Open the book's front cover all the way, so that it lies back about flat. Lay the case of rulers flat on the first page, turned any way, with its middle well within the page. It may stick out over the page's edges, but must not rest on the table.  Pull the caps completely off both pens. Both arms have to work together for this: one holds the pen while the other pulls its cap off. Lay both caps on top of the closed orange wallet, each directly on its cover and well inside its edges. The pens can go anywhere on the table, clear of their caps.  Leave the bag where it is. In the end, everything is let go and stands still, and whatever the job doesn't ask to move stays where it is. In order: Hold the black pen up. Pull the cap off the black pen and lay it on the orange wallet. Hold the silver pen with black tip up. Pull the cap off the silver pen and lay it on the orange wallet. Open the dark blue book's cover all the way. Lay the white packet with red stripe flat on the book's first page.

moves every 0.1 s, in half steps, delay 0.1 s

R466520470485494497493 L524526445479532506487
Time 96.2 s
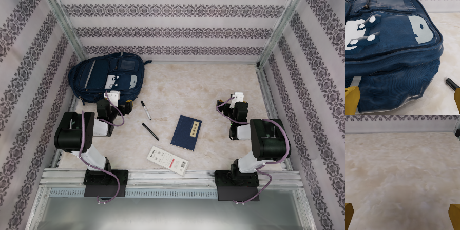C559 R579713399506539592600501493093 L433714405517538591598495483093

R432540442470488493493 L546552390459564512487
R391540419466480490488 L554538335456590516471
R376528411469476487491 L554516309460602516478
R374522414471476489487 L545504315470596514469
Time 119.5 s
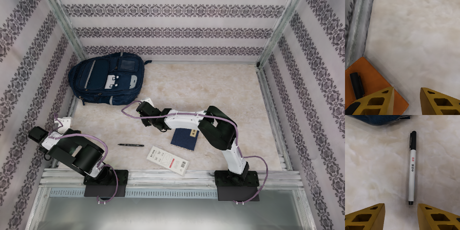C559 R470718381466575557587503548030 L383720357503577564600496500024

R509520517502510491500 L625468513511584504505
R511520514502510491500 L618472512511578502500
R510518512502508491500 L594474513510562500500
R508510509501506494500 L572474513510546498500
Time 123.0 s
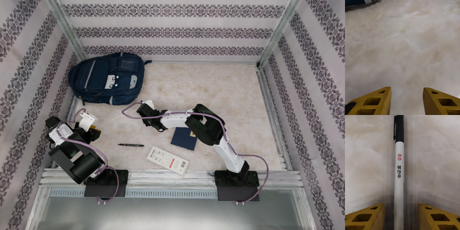C559 R470733389473576559590499543030 L409716360538574555583499445029

hold
R504502499
R504504499
R506504499
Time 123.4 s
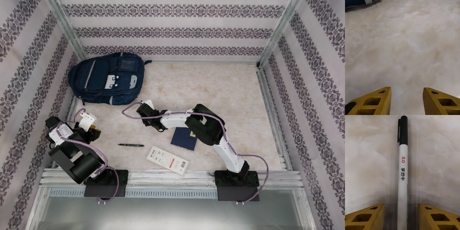C559 R469733389472575559590499544030 L409716361538574556583499445029

R506504499
R506504499
R504502499
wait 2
R502500500500502498485
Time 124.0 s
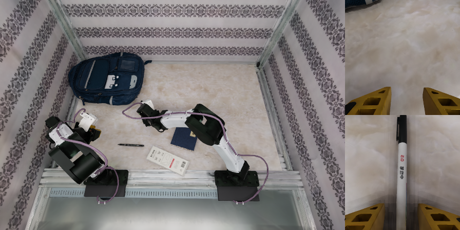C559 R470733388472576559590499544030 L409716361538574556583499445029

R502500500500502498485
R502502500500502498476
R502502500500502498484
R502500500500502498491
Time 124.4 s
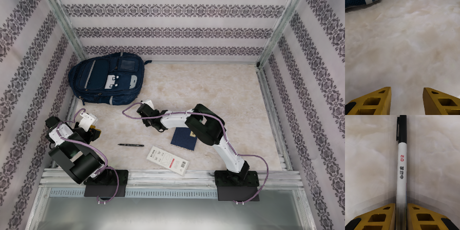C559 R470733388472576559590499544009 L409716361538574556583499445029

R502500500500502498491
R502500500500502498491
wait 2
R500472500
R502444502
R488424482500474500491
R473406464503446504491
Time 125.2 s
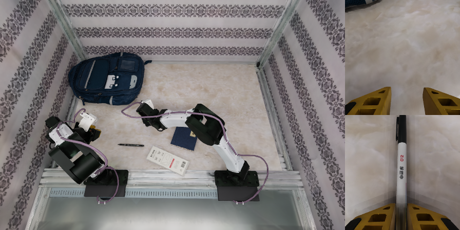C559 R470733388474577558590497544009 L409716361537574556583499445029

R464408438506418509491 L529500491500524500500
R461416420507400513491 L556498483500548502500
R469438410507392515491 L581498479498570500500
R469452410505390517491 L597502476495582497500
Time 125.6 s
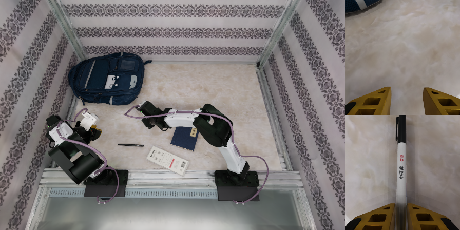C559 R469727380460580545571496571009 L412715361541575552577503436029

R473458409505392517491 L601502473493586495500
R473454409506392521491 L598502471493586495500
R474450413504398524491 L594500470493582495500
R478452417504404524491 L590500469491578496500
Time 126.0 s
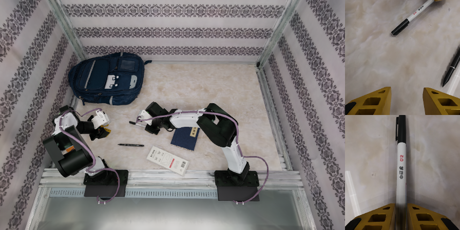C559 R469730368445582518531500595009 L426715361558575530543504410029

R482454438504428520491 L574500474489562496500
R484456456501450516491 L561502476489548496500
R483456473501468516491 L536504475489528496500
R481454485501478516491 L521504474487516494500
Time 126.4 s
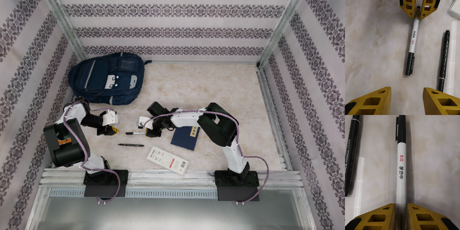C559 R469730361441580501502501600009 L436714361564576512513505401029

R482454491501484516491 L511504471487508494500
R482456493501488516491 L511504473487506494500
R484458493501488514491 L511504473487506496500
R482458493501490514491 L511504473487506496500
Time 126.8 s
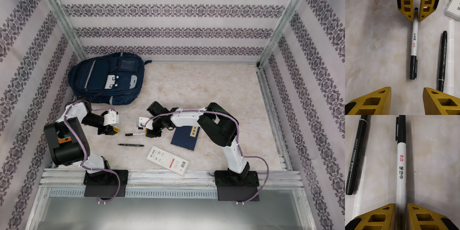C559 R468729360440580498498501600009 L437714361565576510510504401029

R485460495501492514491 L510504476487504496500
R487464496500494512491 L507504482491504496500
R492470500502496510491 L504502489493502497500
R492478501503498507491 L503502493
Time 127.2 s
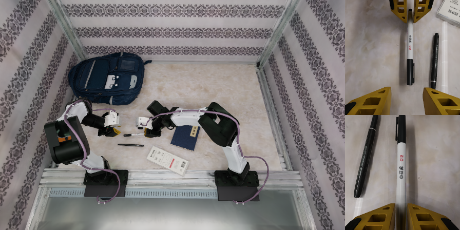C559 R467727359437578495494502600009 L438715359566575505508499400029

R494486503
R496496503
hold
hold
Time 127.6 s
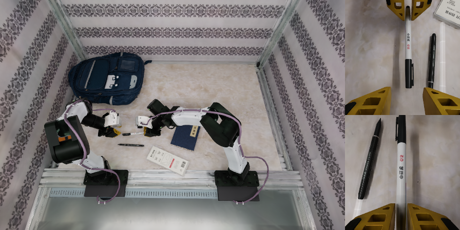C559 R467724359435576495493501600009 L438715358566575503507498400029

hold
hold
hold
hold
L512518512506494501500
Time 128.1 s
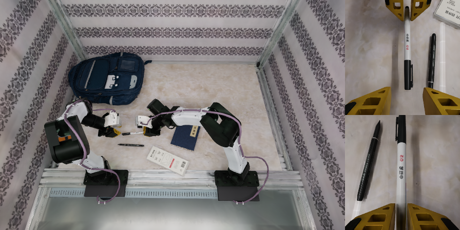C559 R466724360435576496493500600009 L438715358566575503507498400029

R502504500 L525536524509488502500
R502504500 L532548518509488502500
R502504500 L530544519510488500500
R504504499 L521534514510490500500
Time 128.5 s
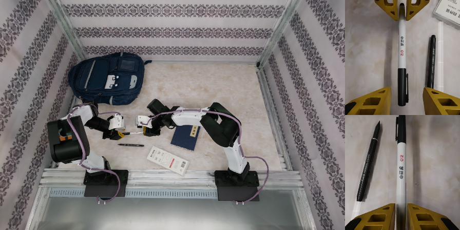C559 R466724360435575496493500600009 L443721356566575501507496400029

R504504499 L516528507508494499500
R504504499 L508514511507494497500
R502504500 L504504511506496497500
R502504500 L502500512506496497500
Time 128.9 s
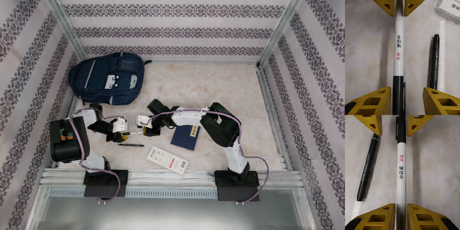C559 R466724360435576496493500600009 L445726355565576503508497400029

R502504502 L504500511506496497500
R502504502 L504500511506496497500
R502504502 L502500512506494497500
R502504500 L502498510504496497500
R502504500 L501498508
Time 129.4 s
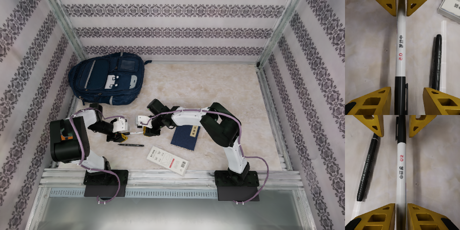C559 R466724360435575496493500600009 L445726356565576504508498400029

R502504500 L501498506
R502504500 L501498504
R502504500
hold
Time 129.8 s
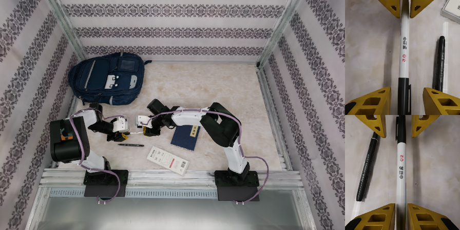C559 R466724360435576496493500600009 L445726357566575505510499400029

hold
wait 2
L500498498500500500472
L500498498500500500472
L500498498500500500489
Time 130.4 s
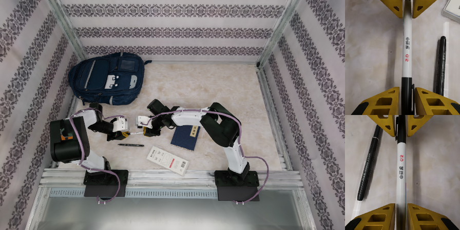C559 R466724359435576495493500600009 L445726357566575506510499400011

L501498496500500500491
L501498496500500500491
L501498496500500500491
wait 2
R509500502 L499500494
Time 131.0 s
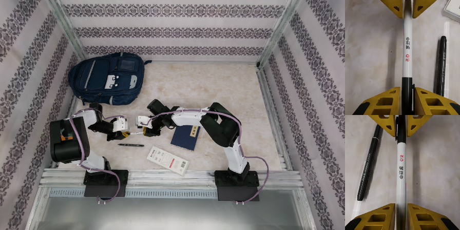C559 R466724359435576495493500600009 L445726357566575506510500400011

R518500501500498500491 L497500493498502498491
R535500502 L490500492
R553498502 L486500490
R572500505 L480500492
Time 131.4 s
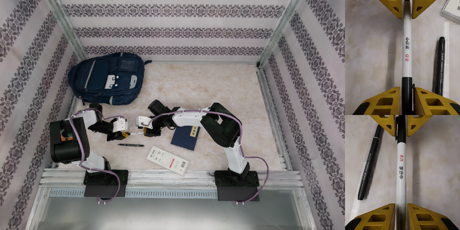C559 R467724359434575496492498600009 L446725357567574506509500400011

R587502510 L469506496
R592508513495500493491 L459512500500502510491
R584510513494502491491 L461516499498502513491
R549506501495500495491 L475512499496506509491
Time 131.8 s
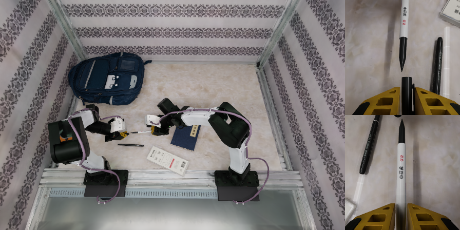C559 R478724362433574498495498600009 L444724356569572508511500401011

R528502487495496497491 L478510504497504507491
R515498481495494497491 L481508506497504507491
R509496484496494499491 L483508507499502506491
R507496482496492499491 L485508507499502506491
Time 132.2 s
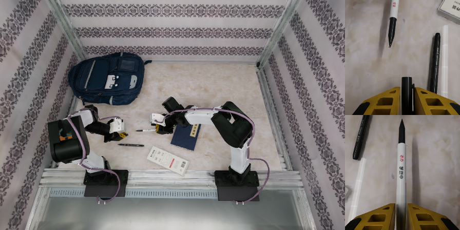C559 R482725363434575499497498600009 L443725356568573506510499401011

R507496482496494499491 L485508507499502506491
R507496482496494499491 L485508507499502506491
R507496482496494499491 L489506506499502506491
R507498484496494499491 L493504503
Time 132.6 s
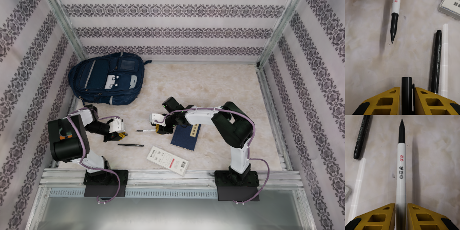C559 R482724363435576499496498600009 L441725356567574506510499401011

R506498487496494499491 L496502501
R502500489496496499491
R500500492
R497498496
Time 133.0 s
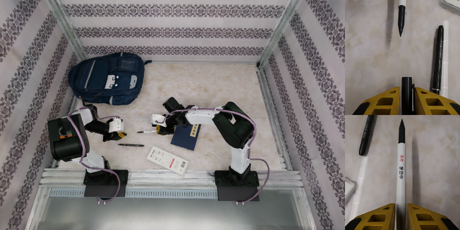C559 R483724362436577497495499600009 L441726356566575505509499400011

R498496498
R496498501
R496498501
R498498502
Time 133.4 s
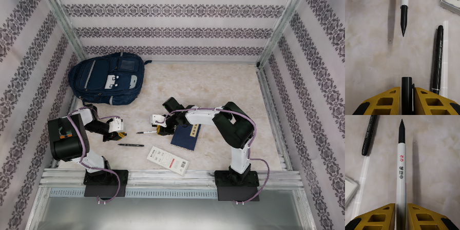C559 R483724361436576496494500600009 L441726356566575505509499400011

hold
R498498502
hold
hold
R498498502
R498498502
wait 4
R475500519498500502491 L472498501500472498491
R453504533497502505491 L442496505498446498491
R418510560495500507491 L413494502500422498491
R400532572491500506491 L406492499502412498491
R398548574491502504491 L401492502504408499491
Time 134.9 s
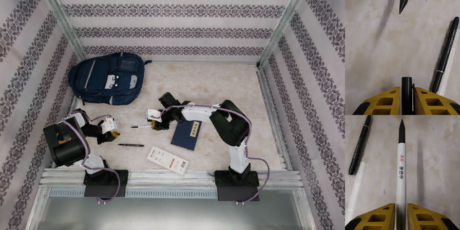C559 R474720369431572498493496600009 L430725356562575522537496407011

R407550566491502504491 L400492507506408499491
R438560540492502501491 L394492510508406499491
R463572519494500499491 L388490509508404500491
R489580496491500494491 L382490510509402502491
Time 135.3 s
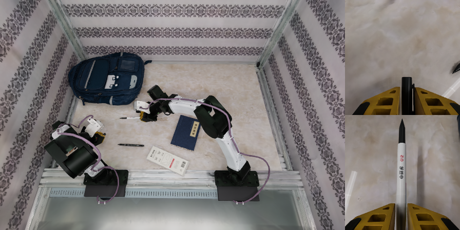C559 R460723380428569499494495600009 L412724355543576549578496438011

R495576493491500494491 L378488509509402504491
R493556493493500497491 L371488506509400504491
R491542496 L362488502507396507491
R491538496 L359486496508394509491
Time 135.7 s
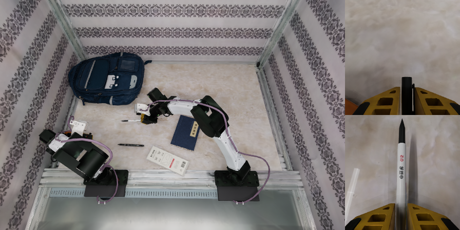C559 R461729380429571497494498600009 L395723355516575564598494483011

R491540496 L356480494508392513491
R493540495493500497491 L363476495509402517491
R493540493493500497491 L367472496512410520491
R493534495 L397486503512436522491
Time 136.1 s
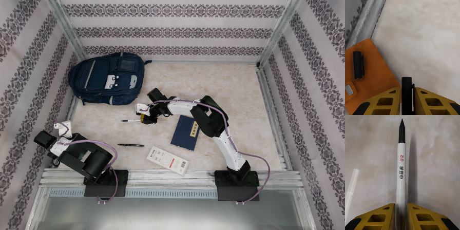C559 R460730380429571497494499600009 L379723353485576563595494530011

R493518497 L426502508513462524491
R494502499 L455524508508482519491
R496504499 L471530509507492517491
R500504498 L479524508505496515491
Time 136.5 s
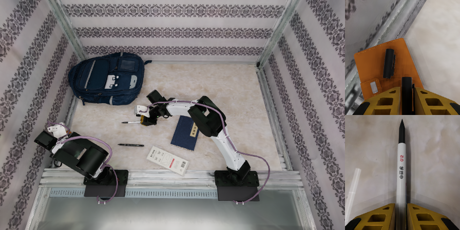C559 R460733379430571496494500600009 L372727352473576559588495547010

L485516507505496513491
R502504500 L481500508505496515491
R502504500 L481496508505496515491
L485496507505496513491
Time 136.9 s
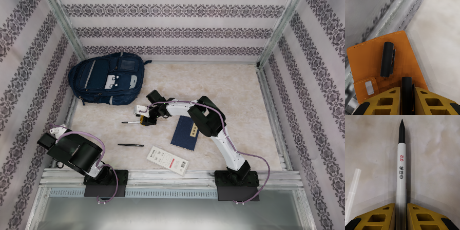C559 R459733379430571496494500600009 L372731352473576559588495548010

L485496505504496511491
L487496505504496511491
L487496505502496512491
L487496505502496512491
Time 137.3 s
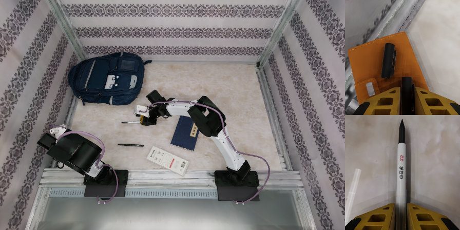C559 R459733379430571496494500600009 L371731352472575559588495548010

L489494504502498510491
L490494502501498506491
R502502500 L492496501
R504502499 L494496501
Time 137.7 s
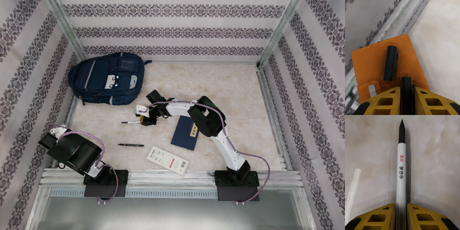C559 R459733379430571496494500600009 L371731352469574559587498549010

R504502499 L496496503
R504502499 L498496502
R502502500 L499496504
R502502498 L499496504
L499496504
L498496502
L498496502
L498496502
L498496502
L498496502
L498496502
L498496502
L498496502
L498496502
R502502500500500500514 L498498502502502502514
R502502500500500500512 L498498502502502502508
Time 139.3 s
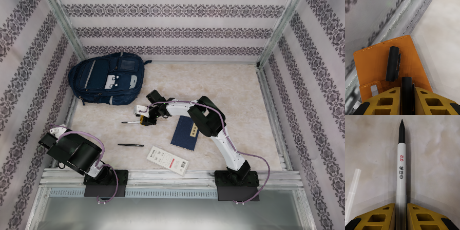C559 R459733379430571496494500600010 L370731352468574559587499549011

R502502500500500500510 L498498502502502502506
hold
hold
hold
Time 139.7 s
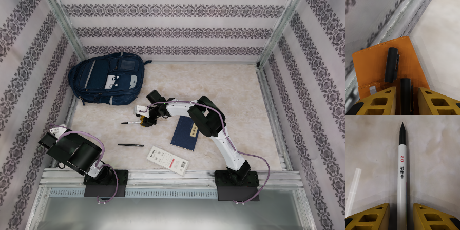C559 R459733379430571495494501600020 L370731353468574560587498549019

hold
R500482500 L500482500
R500464500 L500464500
R500450500 L513460495495502495500
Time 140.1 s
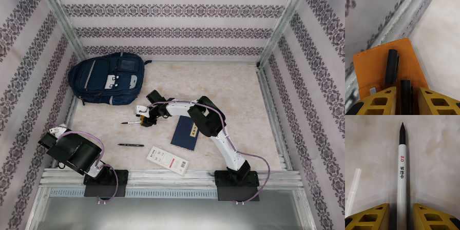C559 R459733379430571495494501600020 L370730353468573560587498549019

R502438500 L524462489492504489500
R503412504498506502500 L551470488491516485500
R503386506494512503500 L572472491491528485500
R531376504482540512500 L616480499494554491500
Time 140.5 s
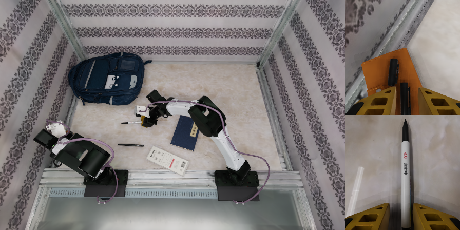C559 R461733378432573493495504600020 L371722353470573561589498546019

R558370505473566519500 L652488506497576494500
R598392492463582517500 L675500510497588494500
R613414495460588516500 L684514504495590493500
R620434502462590513500 L683522500490586492500
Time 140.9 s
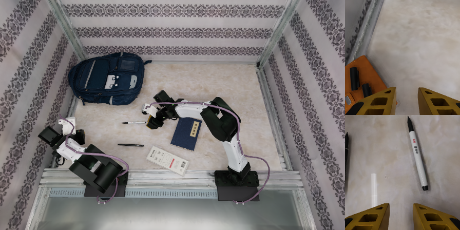C559 R473724370432573497521523595020 L388717357490572569599502512019

R620444500462590513500 L677522499491582494500
R619448496463590511500 L671518502493582495500
R619452494463588511500 L665516504495580497500
R621460492463588511491 L668516505496580499500
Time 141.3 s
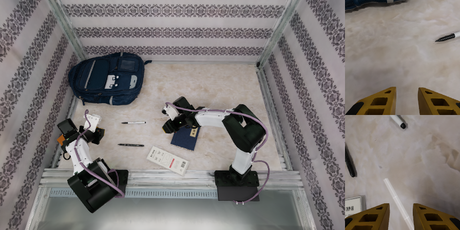C559 R495722363435575507557543570020 L415717362522572566594504465019

R623470485463588507491 L666514505498582498500
R628482476460586505491 L662516504496582501493
R633490469458584502500 L654514506496580501493
R632498467457580500500 L652504510498582502494
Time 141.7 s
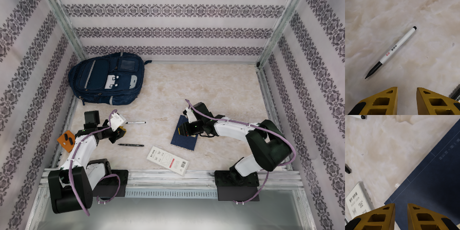C559 R515720357439577517578555531008 L445719362552573544564501423014

R628500466459576500500 L649496513504584501500
R604494480472562501493 L648494509504588501500
R586490492486548503493 L646500497500590500500
R551488499494530501500 L641500492496590501500
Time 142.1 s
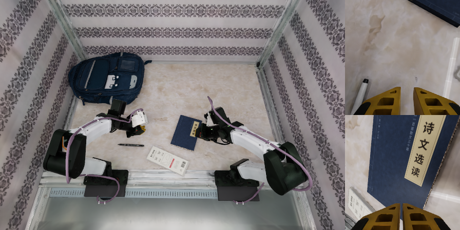C559 R533720353445580523581558491000 L470721363565575514521500402009

R526490499498516500500 L634502485492588501500
R512490500500508500500 L612504489491570504491
R509490502504506501500 L592506493491552504491
R507488505504506501500 L545506481489530504500
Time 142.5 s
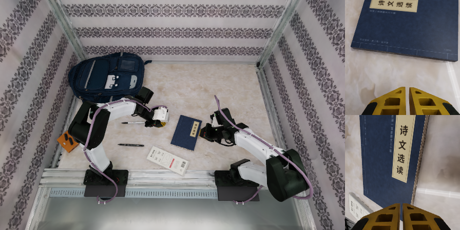C559 R537720353447581525580557483000 L495720369566574489479504402000

R505488505506504501500 L511508473487516507500
R505490505506504501500 L489508463485508507500
R505494505 L488508468485506507500
R505500503 L488508470485504507500
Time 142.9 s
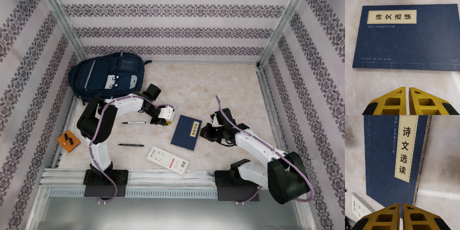C559 R537719353446580527579559483000 L500720370565574485471505404000

R505502503 L491506471485504507500
R504502501 L491506475487502507500
L494506481491502504500
L495504487493502503500
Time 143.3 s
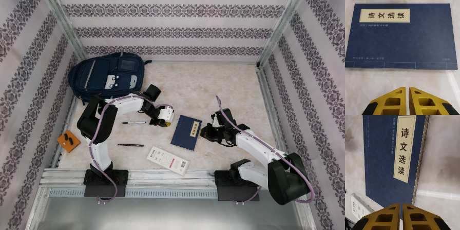C559 R538719353447580528579558483000 L499721367563575481470501405000

L499504492
hold
hold
hold
